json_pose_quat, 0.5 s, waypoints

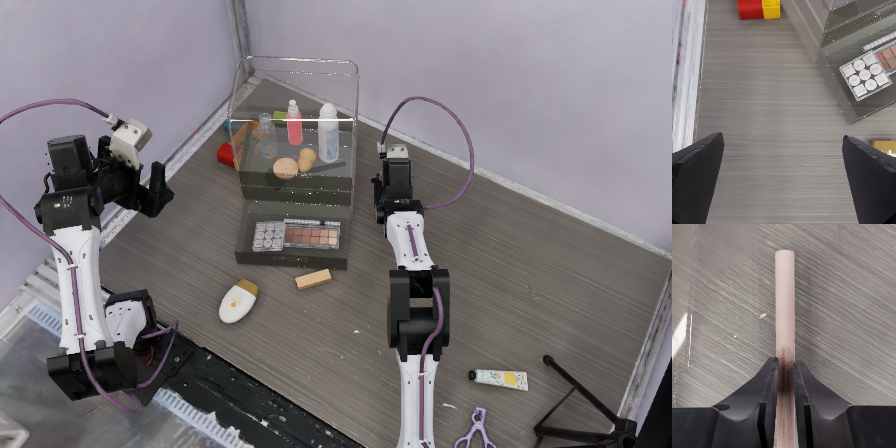R 520 27 49, 61 39 -69, 54 -84 0, 11. L 195 366 274, 86 0 -50, 0 -100 0, 80. Camera -231 -288 1215, 47 28 -84, 51 -86 0
{"right": {"position": [0.520, 0.027, 0.049], "rotation": [0.111, -0.881, -0.259, -0.381], "gripper": 0.011}, "left": {"position": [0.195, 0.366, 0.274], "rotation": [0.001, -0.867, 0.000, -0.498], "gripper": 0.080}}

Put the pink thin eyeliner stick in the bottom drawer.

{"right": {"position": [0.521, 0.028, 0.059], "rotation": [0.111, -0.877, -0.258, -0.389], "gripper": 0.000}}
